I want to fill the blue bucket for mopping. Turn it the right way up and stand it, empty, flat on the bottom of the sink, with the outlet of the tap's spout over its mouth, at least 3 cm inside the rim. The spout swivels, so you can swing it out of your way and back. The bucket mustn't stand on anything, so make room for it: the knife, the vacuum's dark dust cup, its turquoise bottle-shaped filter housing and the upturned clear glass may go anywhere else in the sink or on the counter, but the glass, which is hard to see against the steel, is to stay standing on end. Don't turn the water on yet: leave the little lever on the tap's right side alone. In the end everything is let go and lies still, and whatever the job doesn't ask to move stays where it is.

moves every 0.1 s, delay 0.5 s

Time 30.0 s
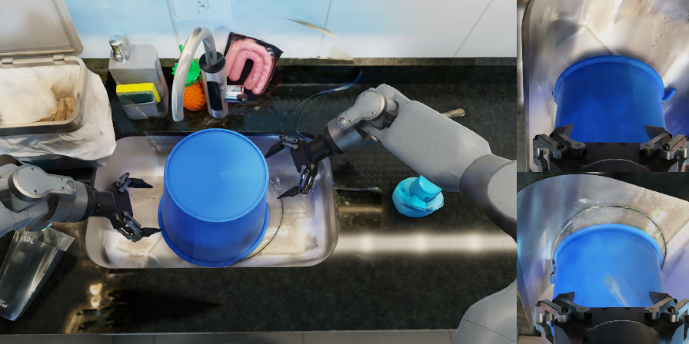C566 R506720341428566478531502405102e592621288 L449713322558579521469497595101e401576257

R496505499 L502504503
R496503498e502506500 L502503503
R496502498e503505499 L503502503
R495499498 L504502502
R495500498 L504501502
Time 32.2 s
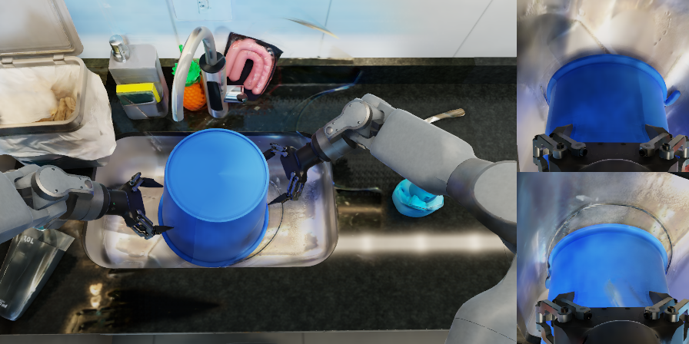C566 R502725340428566478531502405102e590625290 L453719325557579521469497595101e401581263

L502500501
R498500499500501500500 L502500501500501499500
R497500499 L502500501
R497499498 L502499502
R498499499 L503498502
R498499499 L503498502
R498499499 L503498502
R498499499 L503498502
R498499499 L502498502
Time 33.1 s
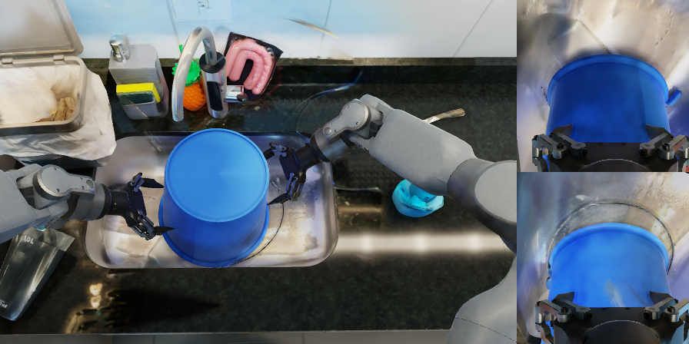C566 R501725340428566479531502405103e590625290 L453720324557579520469498595102e401582264

R498499499 L502499502
R498499499 L502498502
R498499499 L502498502
R497497499500500501491 L503497502500501500493
R496496498500500501491 L504496502500502500493
R496496498500500501493 L505496503501502499494
R494497497 L506496503501501499495
R493497497 L507496503
R493497497 L508496503
R493497497499499502506 L508496503501501498506
R493497497 L508496503
R493497497 L507496503
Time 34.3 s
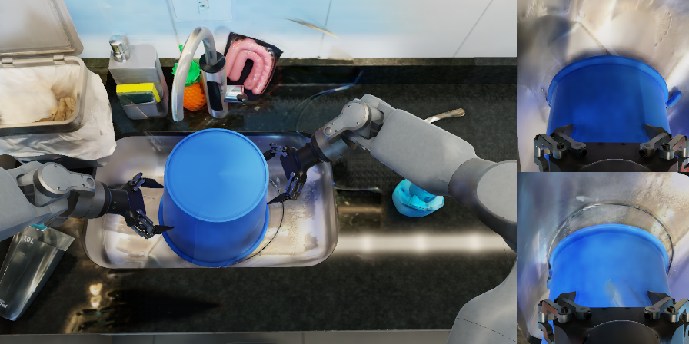C566 R502725340429567479530502405099e591624289 L453720325557580519470498595099e401582264

R493497497 L507496502
R492497497 L507496502
R492497497 L507496502
R492497497 L507496502
R492497497 L507496502
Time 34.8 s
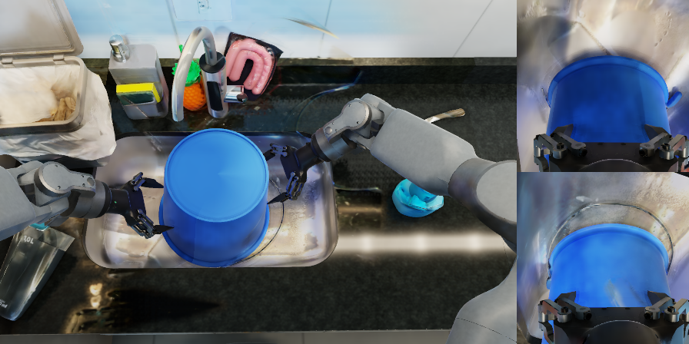C566 R502725340429567479530502405098e591624289 L453720325557580519471498596099e401582264

R491497496 L509495503
R490496495 L510494503
R489496494 L511494503
R488495493 L512493503
R489494493 L513492503
R490493493500500502500 L514492503502501497500
R492490493 L516489503502501497500
R494487493 L518487503502502496500
R496484493500500502500 L520484503503502496500
R497481492 L520483503503503496500
R497480492501500502500 L520482503504503496500
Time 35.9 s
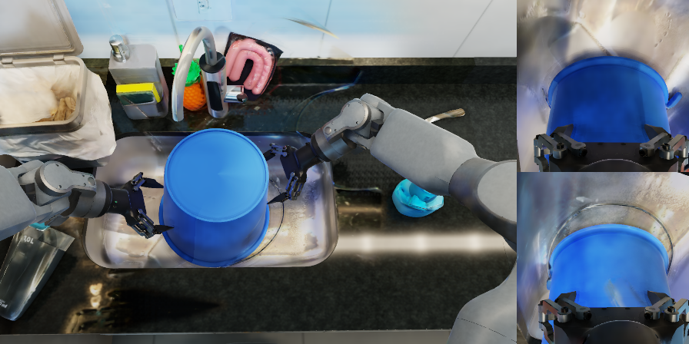C566 R502725340429568479530502405098e591623289 L453720325556581519470498596099e402581264

R497481492501500502500 L521482503504503496500
R495483491501500503500 L520483502503503496500
R494484492501500503500 L519484503503503496500
R492486492 L517486503503502496500
R491488493500499503500 L515488502503502497500
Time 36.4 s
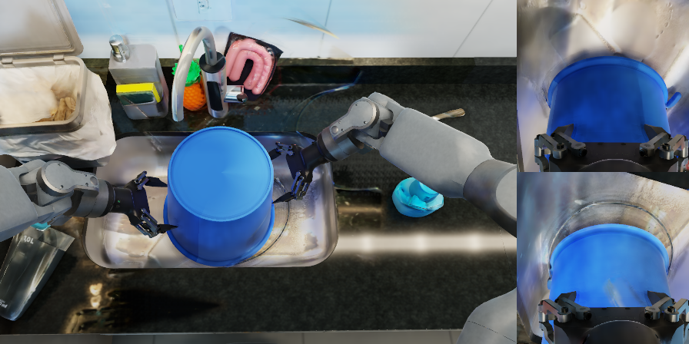C566 R505721339430569482528503404098e594620286 L456717325558579520471497596098e402580263

R489491493499499503500 L514489502502502497500
R488493494499499503500 L513490503502502497500
R488493494499498503500 L513491503502502497500
R488493494500498503500 L512491503502502497500
R487493494500499503500 L512491503502502497500
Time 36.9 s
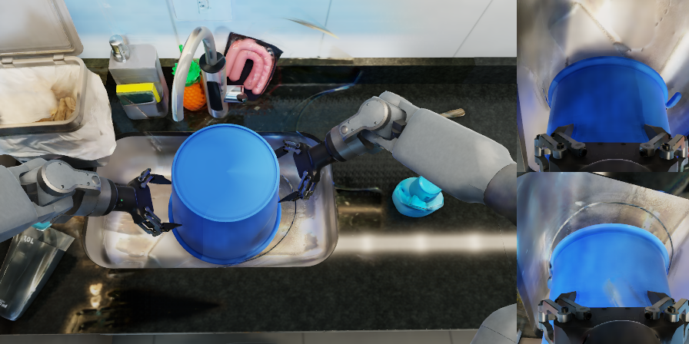C566 R509716338430570485526505404098e598616283 L459714324559578520473496596098e402579261

R487493494500499503500 L512491503502502497500
R487492494499498503500 L512491502502501497500
R487492494499498503500 L512491502502501497500
R487492494499498504500 L512491503502502497500
R487492494499499504500 L511492503501502497500
R487492494499499504500 L511492503501502497500
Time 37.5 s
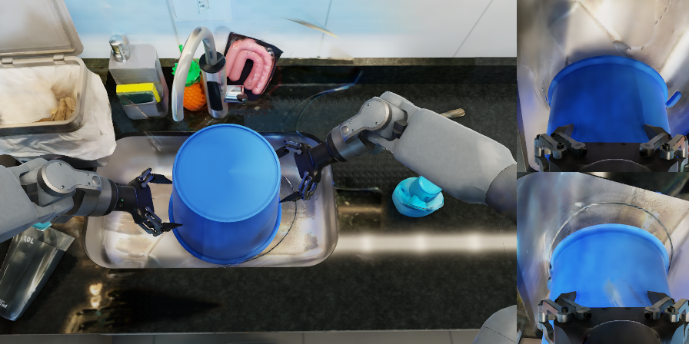C566 R509716338430570485526505404098e599616283 L459713324559578520473495596098e402578261

R487492494500498503500 L512492503502501497500
R487492494500498503500 L511492502502501497500
R487492494500498503500 L511492502502501497500
R486492494499498503500 L511492502502502497500
R486492494499498503500 L511492502502502497500
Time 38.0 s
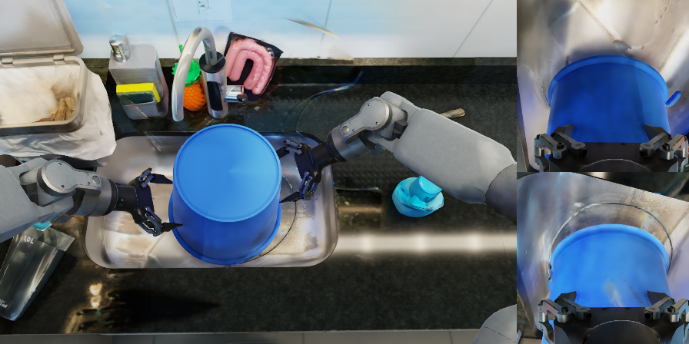C566 R509716338430570485526505403098e599616283 L459713324559578520473495596098e402578261

R488489493500499503500 L512490502502502497500
R489487492500499504500 L514489502502502497500
R494480491501499504500 L518483502503503497500
R498476491502500503500 L522478502504503496500
R502468490503500503500 L526471502505504496500
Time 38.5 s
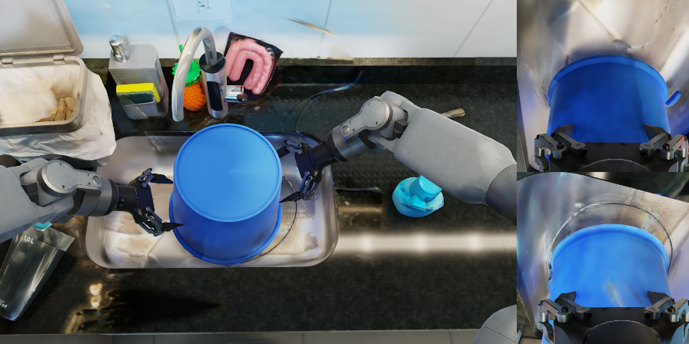C566 R509716338430570485526505404098e599615282 L460713325559578521473495596098e402578261

R505465488503501504500 L528467500506505495500
R506461487503501504500 L529462500506505495500
R506461485503501505500 L528461498506505495500
R505459484503501506500 L527460498506505496500
R505460483502501506500 L527459496505506496500
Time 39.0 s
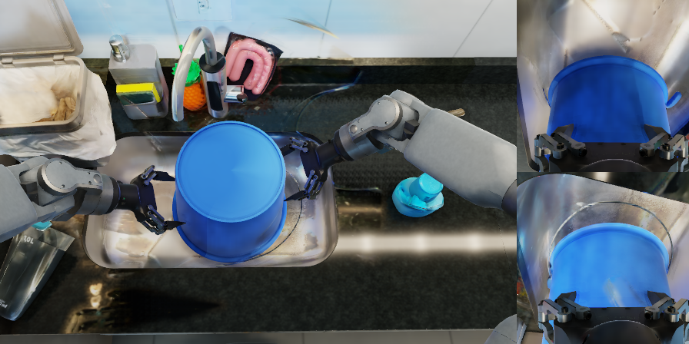C566 R512711338430570488524508403098e603612278 L462709325560577521475493597098e402576258

R504460483501501507500 L525457496505506495500
R503460482501501508500 L524456495505507495500
R502461480501501509500 L522457494504507495500
R501461480500501509500 L521456493503507495500
R500462480499501510500 L520456493502507495500
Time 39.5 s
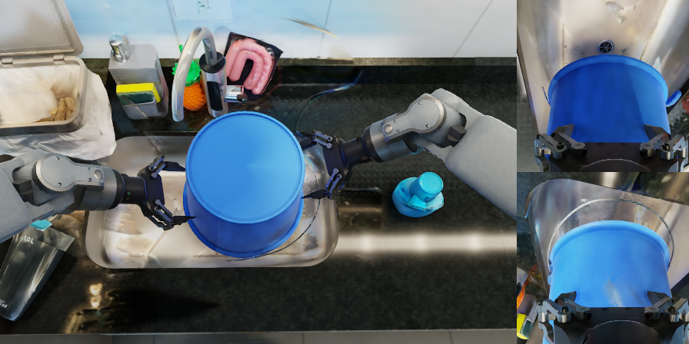C566 R521694334427568496518514403098e614607264 L470694324564573523480486597098e403570250

R500462480499502511500 L520456493502508494500
R499463479498502512500 L519457492501508493500
R499463479498501512500 L518458492500508493500e503495490
R499465481497501512500 L518460493499507493500e504496494
R498466482497501513500 L517463493498507494500
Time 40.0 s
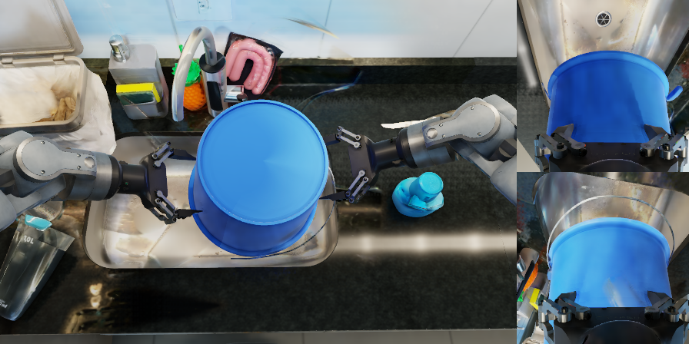C566 R527678328420561502511517402098e624608248 L476676321570569521488483598098e402566240

R498470482496501513500 L517467493497507493500
R498471483496501512500 L517469494497506492500
R498473484495501512500 L516475494495506492500
R498474486495501512500 L515477495495505493500
R498477487495500512500 L515480495494504493500
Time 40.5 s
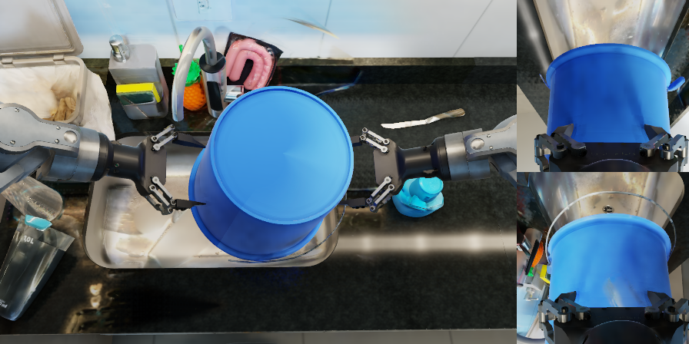C566 R531665321412547505502515401098e631615235 L481658318577563511497486599098e402564235

R499478488495500512500 L516482495494504492500
R500481488494500512500 L516485496493504492500
R500482489494500511500 L516486496493504493500e502504514
R499484490494500510500 L516487496493503493500
R499484490493500510500 L515489495492503494500
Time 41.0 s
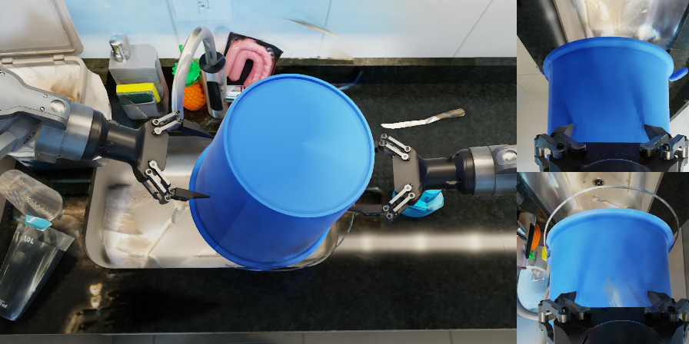C566 R534656316405531506496506400098e635623226 L485646317583555500503494600099e400566238

R500485490493500510500 L515491496492502494500
R500486491494501510500 L515491496492502494500
R498489492494500509500 L514493496493502495500
R497491493495499507500 L512494496494502496500e493510509
R496492494497499505500 L511496496496502497500e492509506
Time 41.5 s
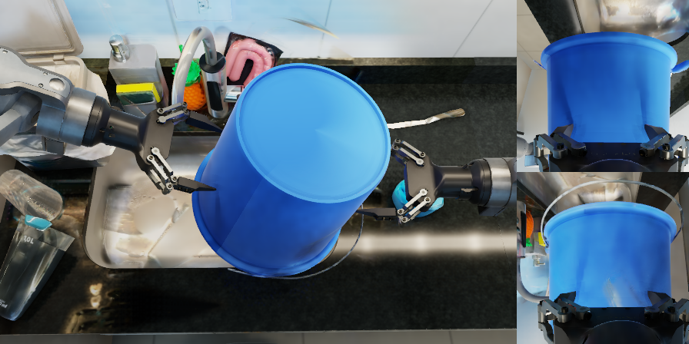C566 R537650313401515507492494400099e636628221 L489640316589546491506506600099e399569244

R495491494499499504500 L510497495498502498500
R494492494 L508499494
R493493494 L507499494
R493494494 L507499494
R493494494 L507499494
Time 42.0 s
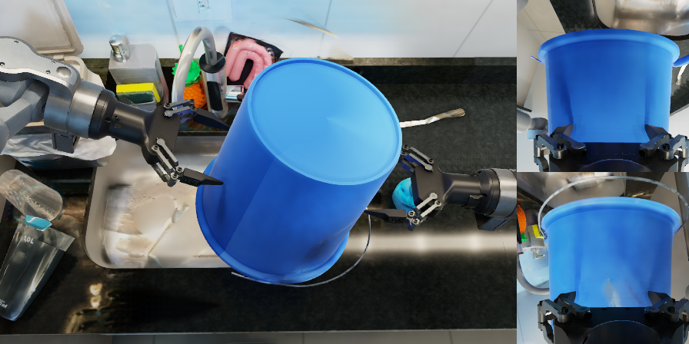C566 R540647311400504509491483402099e637631218 L492637317591538486508517598100e398572248

R493493494 L507499494
R493493494 L507499494
R493493494 L507499494
R493493494 L507499494
R494493494 L508498494499502499500
R494493494499498502500 L508498494498501499500
R496492494497499504500 L510497495496501497500
R497491494496499506500 L511496496494501496500e495509508
R499491495494500508500 L512496497492501496500e494511511
R500491495493500508500 L513496498491501496500
R502492496491500508500 L514496498490500496500
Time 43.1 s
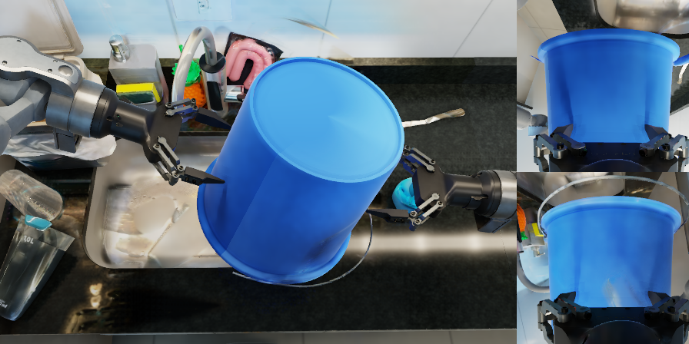C566 R540647311400502509490482402099e637632218 L493637317592537486508518598100e397574249

R502492496491500508500 L513497498490500496500
R503493498491500508500 L513498499490500497500e498510511
R503494499491500508500 L513500499489500497500e496512511
R502494500490499507500 L512499500489499497500
R502495500490499507500 L512499500489499497500
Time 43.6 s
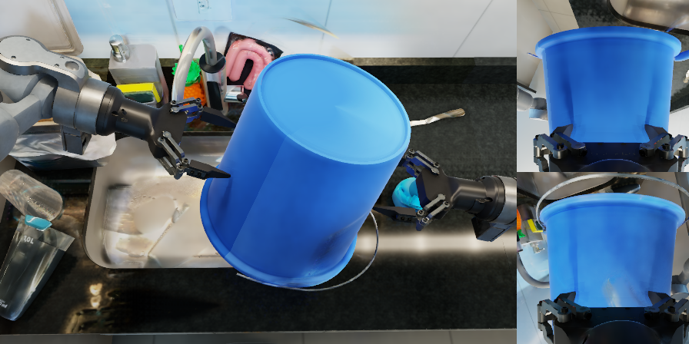C566 R542645311401493512490471405099e637634216 L495635318594530483507530595100e395578253

R502495501490499506500 L512500500489499498500
R502497501490499506500 L511501499488499498500
R502496503490499506500 L510502500488498498500e496510507
R502498504489499506500 L510503500489498499500e495511507
R501499505489499505500 L509502501489498499500
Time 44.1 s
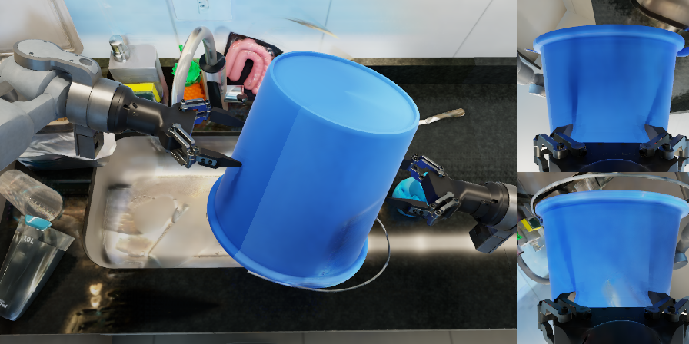C566 R546643313403482517493454412099e637635215 L499635321596522483505547588099e394582257

R501499505489499505500 L508503501488498499500
R500500505489500505500 L508505501488498499500
R500502505489500504500 L507506500489497499500
R499504505489499504500 L507507500489497499500e497505503
R498504505489500505500 L506508499488497499500e498505502
